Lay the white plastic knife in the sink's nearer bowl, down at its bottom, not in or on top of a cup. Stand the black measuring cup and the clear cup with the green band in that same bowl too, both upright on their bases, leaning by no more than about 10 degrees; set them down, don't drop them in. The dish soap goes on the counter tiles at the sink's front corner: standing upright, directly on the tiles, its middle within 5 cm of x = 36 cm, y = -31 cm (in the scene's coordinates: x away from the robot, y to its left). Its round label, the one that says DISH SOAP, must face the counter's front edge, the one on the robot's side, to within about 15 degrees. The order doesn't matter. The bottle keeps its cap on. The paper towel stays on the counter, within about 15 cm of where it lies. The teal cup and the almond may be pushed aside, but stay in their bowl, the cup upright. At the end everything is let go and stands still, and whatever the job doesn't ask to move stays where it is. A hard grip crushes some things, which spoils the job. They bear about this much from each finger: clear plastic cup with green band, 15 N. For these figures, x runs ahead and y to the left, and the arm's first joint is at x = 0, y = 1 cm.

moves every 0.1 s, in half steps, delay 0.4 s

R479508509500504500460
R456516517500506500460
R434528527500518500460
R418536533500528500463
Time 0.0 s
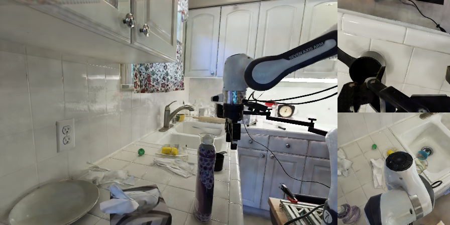C509 R564560414503600499486499401083e666462362

R408536535498536501472
R403536538498542501482
R397532537500546500491
R395530537500548500500
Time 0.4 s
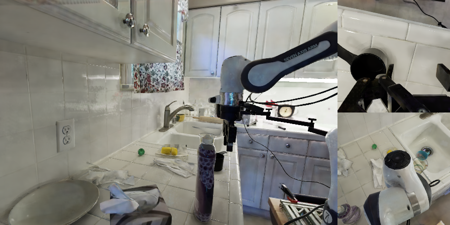C509 R561562416502600500483500401057e661461363

R392530536500548500500
R390532537501550502500
R390534537501550502500
R396534536501548502500
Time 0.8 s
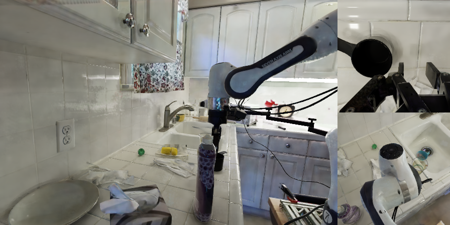C509 R550567421502600499464500407033e648459368

R420526527499536503500
R429524523499530503500
R437520521499524503500
R442516517499522503500
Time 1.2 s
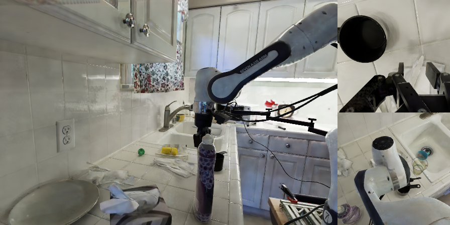C509 R537572426501600500443501418033e633459372

R447516514499518503500
R453512509499514503500
R461512507499510503500
R466512506499508503500
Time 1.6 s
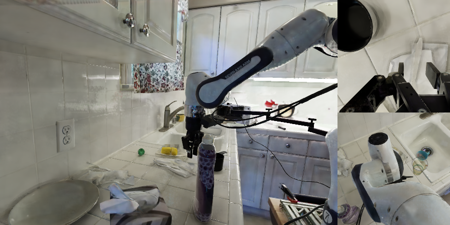C509 R528576430501600500432501426033e623461376

R469512504499506503500
R469512504499506503500
R469512501499506503500
R472510502498506504500
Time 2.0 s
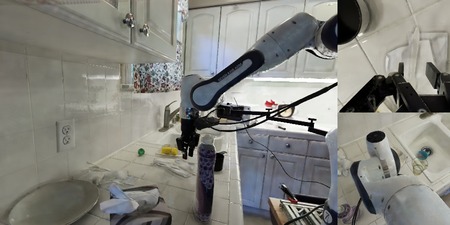C509 R524578432501600500429501430033e619462377

R476506499
R478502500
R483498499
R483498499
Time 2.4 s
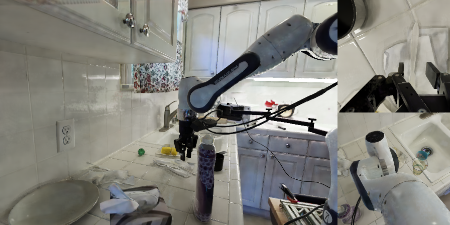C509 R522580433501600501428501431033e616463378

R484498498
R484498498
R487498499
R492500498
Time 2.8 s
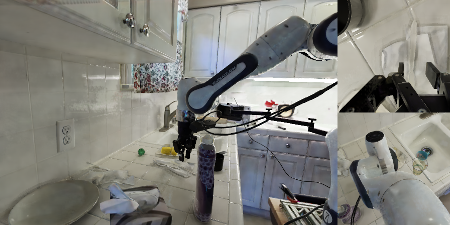C509 R521581433501600500427501431033e615464378

R496500501
hold
hold
hold
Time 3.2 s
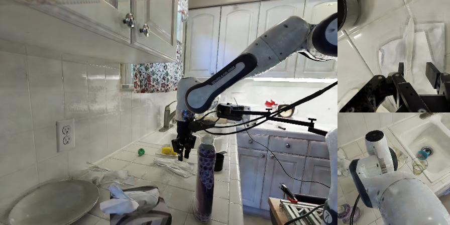C509 R520581433500600500427500432033e614464379

hold
R503506501
R504512502
R505516504
R505520504
R507520503
R507520503
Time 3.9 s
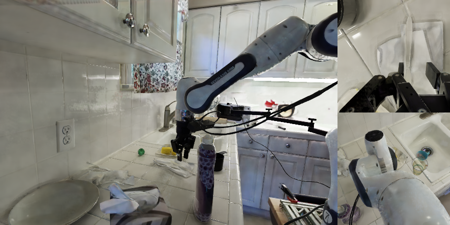C509 R519581433500600500426500432033e614464379

R508520502500498500500
R508522502
R509520499
R509522499
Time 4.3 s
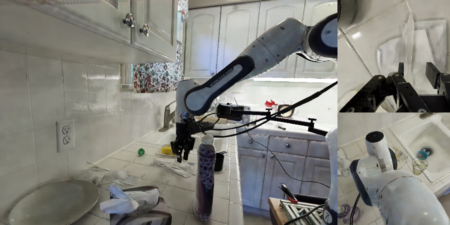C509 R519583433500600500426500433033e612465379

R509522499
R509520499
R508520497
R508520497
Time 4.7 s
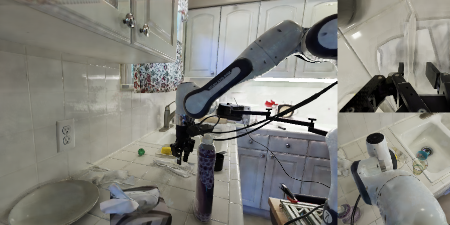C509 R519586434500600500426500433033e611465380

R508520497
R508522497
R508522497
R508520497
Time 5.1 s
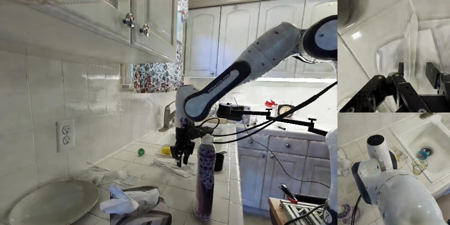C509 R519588434500600500425500433033e610466380

R509520496
R509524496
R509528496
R500500500500500500500
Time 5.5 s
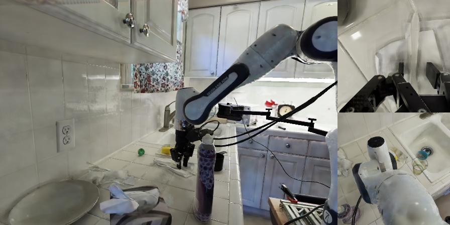C509 R519591434500600500425500434033e608466381

hold
hold
hold
R502502499500500500466
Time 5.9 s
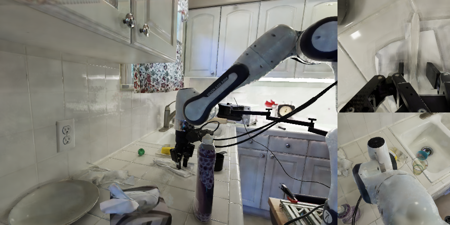C509 R518591434499600500425500434033e608467381

R502502499500500500466
R502502499500500500469
R504504499499500498478
R506504498499500498488
R506504498499500498492
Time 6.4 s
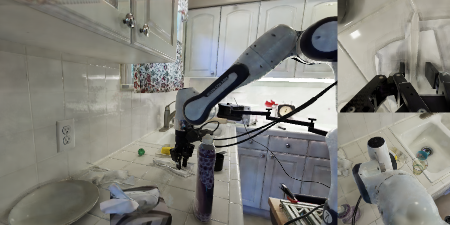C509 R518591434499600501425500434026e608467381

R506504498499500498492
R506504498499500498492
R506504498
R506504498
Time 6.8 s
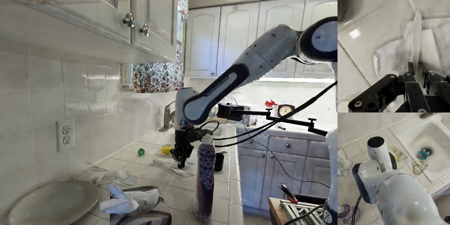C509 R518591434499600501425500434008e608466381

R506504498
R506504498
R506484498
R504462499
R504438499
R504414499
R498420501
R498434501
R499454503
R501466504
R501472504
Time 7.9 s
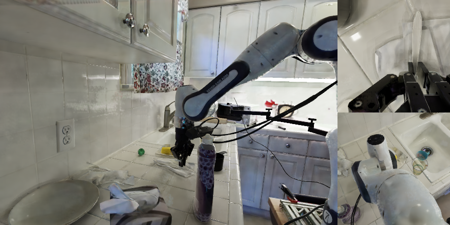C509 R519587434500600499425500434008e610466380

R501472504
R501474504
R501478504
R501488502
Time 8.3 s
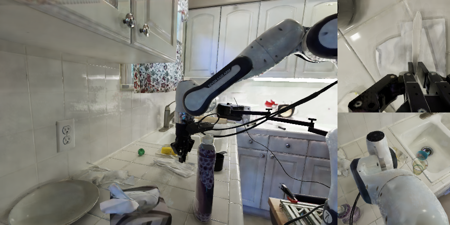C509 R518584433500600498425499434008e612465380

R500496500
hold
R499506498
R499506498
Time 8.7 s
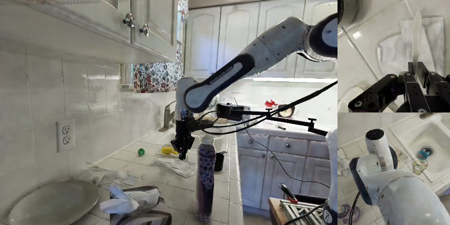C509 R518580434499600500425499434008e613464379

R499506498
R499506498
R499506498
R500506500
R498504501
R498504501
hold
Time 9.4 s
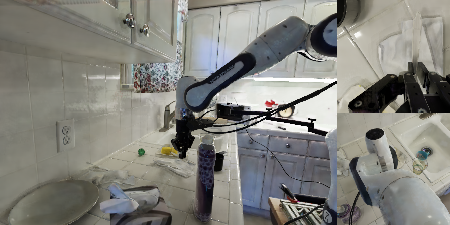C509 R519579434499600500425500434008e614464379

hold
hold
R497500502
R497498502
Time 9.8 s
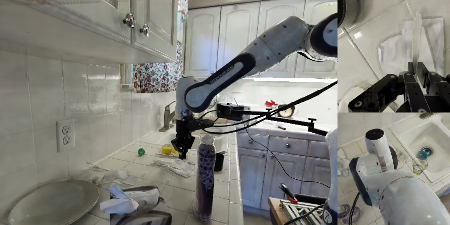C509 R519580434500600500425500434008e614464379

R497498502
R503474508
R509450511
R527414530501506502492
R549386544500510500492
R561382558500516500492
R562392564498520501492
R556414569497524499492
R548434572499526498492
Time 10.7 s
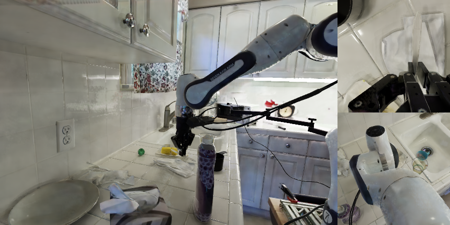C509 R519577436499600501425500434008e614464379

R539450577498528497492
R531460583498530497492
R523472588498530497492
R516482595498532497492
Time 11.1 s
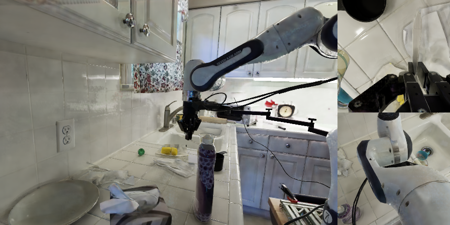C509 R527560447498600501418499443008e622462378

R508492598496532498492
R502498597496532498492
R498504598494532499492
R495508597494532499492
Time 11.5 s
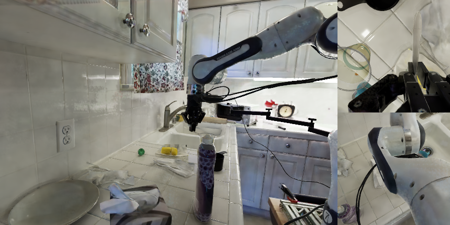C509 R532554460498600502410499456008e622462381

R495514597493532500492
R496516599494532502492
R498522598494534502492
R498524598494534502492
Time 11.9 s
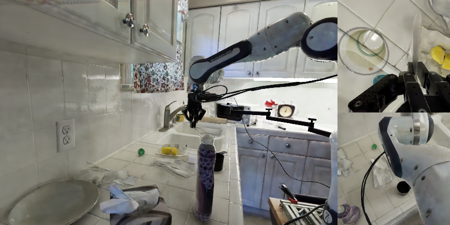C509 R534553474500600503404501471008e616465386

R501528595494532502492
R503532594494532502492
R507538594494532502492
R509542593494532502492
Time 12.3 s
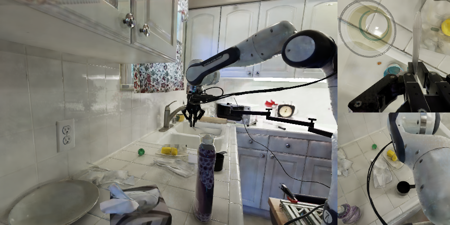C509 R535555487500600503401501485008e610469391

R514546589494534502492
R518550584494534502492
R523554578495532503492
R528556575495532503492
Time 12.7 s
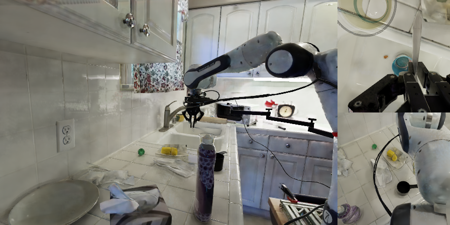C509 R537560500501600503400501502008e604475399

R534560569495532503492
R536564565496534505492
R537570559496534505492
R538574557497534507492
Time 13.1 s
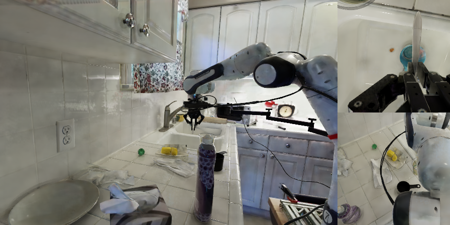C509 R541567513502600503402501518008e599482407

R537578552498534508492
R537580548500534507492
R537584540500532507492
R536586536499532506492
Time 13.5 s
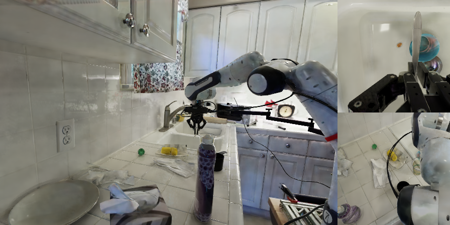C509 R549577522503600501407503536008e598489413

R533592528499530506492
R534594525500528507492
R531596520500524507492
R528598517498522508492
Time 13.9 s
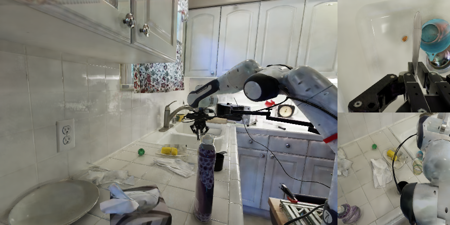C509 R555589528503600501414502550008e597494418

R526600514498518508492
R522600512498514508492
R517602511498510508492
R512602507498508508492
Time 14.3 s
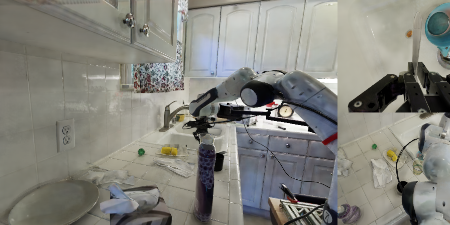C509 R560602531504600501420502561008e596500421

R506604506498506508492
R502598506498504508492
R497576507498504508492
R494564509499502510492
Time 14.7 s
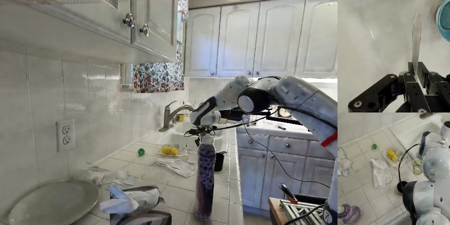C509 R564616533504600501424502565008e595506424

R492554510498502511492
R491548508498502511492
R492544510498502511492
R492538510498502511492
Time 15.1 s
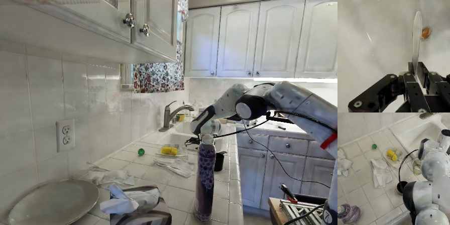C509 R566630532505600501425503566008e594512427

R492534510498502511492
R493532507498502511492
R493530507499502510492
R493530507499502510492
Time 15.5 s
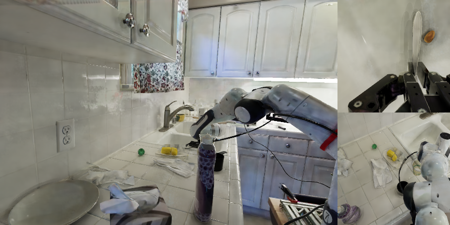C509 R566636532505600501425503566008e593516428

R493528507499502510492
R493522507498502511492
R493518507498502511492
R493512507498502511492
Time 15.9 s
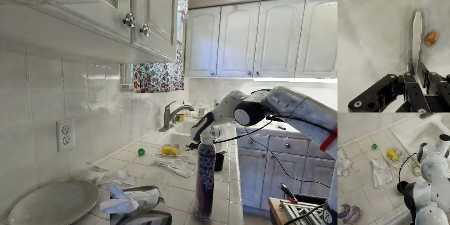C509 R566639533505600501425503566008e593519429

R493510507498502511492
R492508506498502511492
R493508504497502509492
R496508505498502508492
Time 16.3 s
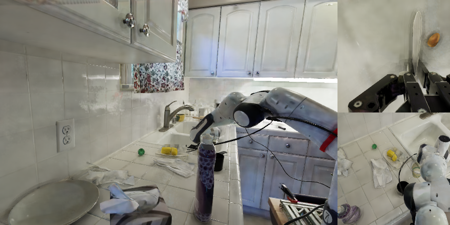C509 R566641533505600502425503566008e593520430

R499506506
R498504501
hold
hold
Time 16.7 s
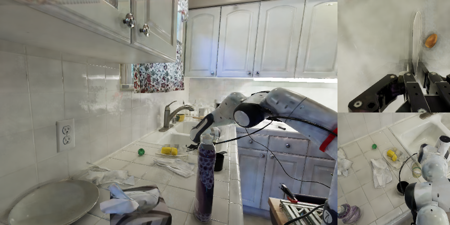C509 R565642533503600501426501567008e594520430

hold
hold
hold
hold
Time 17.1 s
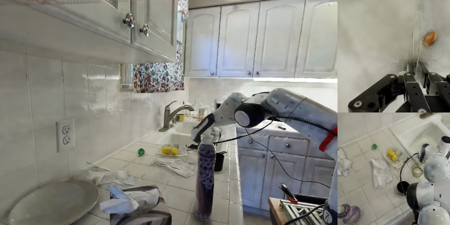C509 R565642534500600501426500567008e595521431

R502498499499500498518
R502498499499500498518
R502498499499500498518
R502498499499500498509
R502474499
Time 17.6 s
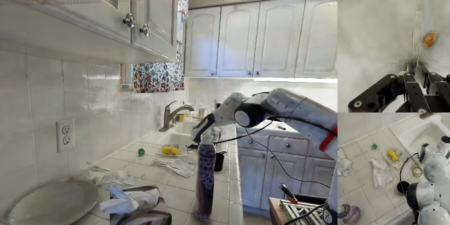C509 R565642534500600501426499567008e595521431

R502448499
R504404495
R508366490
R512336478
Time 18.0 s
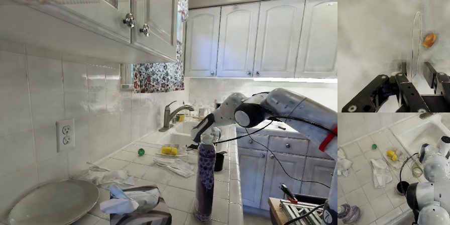C509 R564642534500600501426499567026e595521431

R517322464
R520368458495502496500
R524374443495504496500
R529376432494506494500
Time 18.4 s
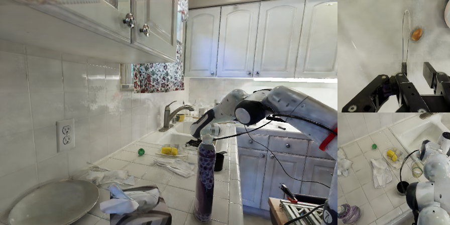C509 R563632536499600503425497566026e595516430

R535366412494506494500
R535354395494508494500
R532390407495508496500
R533400391493508497500
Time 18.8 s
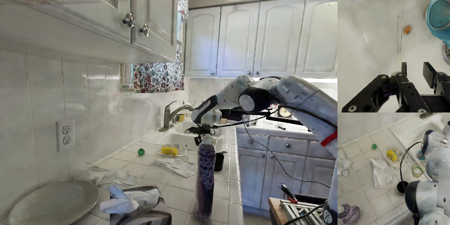C509 R562611535498600503425497566026e597503424

R537408379493508497500
R541404367495510496500
R539396356495510496500
R532420382494508499500
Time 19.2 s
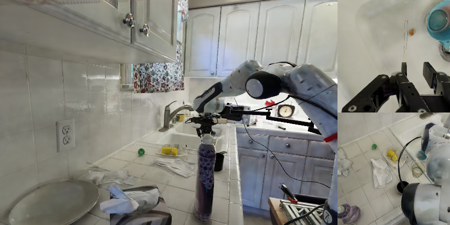C509 R564593527499600503425497566026e599490415

R532416378496508501500
R536412375496508501500
R536406370496508498520
R530402365497508499520
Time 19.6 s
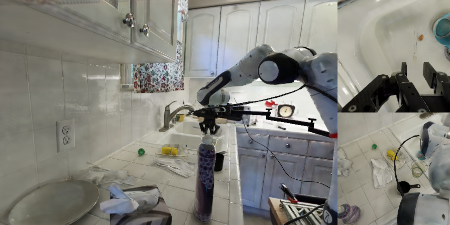C509 R566580514500600503426498568026e605477404

R526414370496508501518
R525428375496506501509
R524446381497506499500
R522458382497506499500
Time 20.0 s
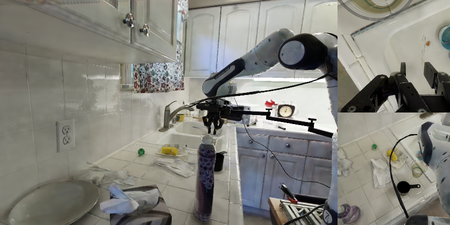C509 R568568501501600502428499569033e615468394

R515474379499506498500
R512484377499506498500
R510500378500506500500
R509510381500506500500
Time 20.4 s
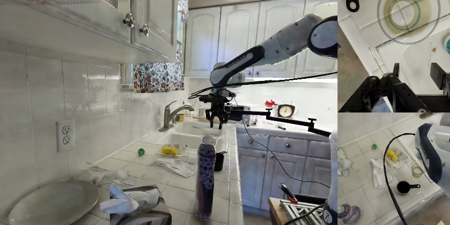C509 R569557486500600501428499570046e628461384

R508524386500506500500
R506530397503506501500
R505526425503506501500
R505528439506504501500
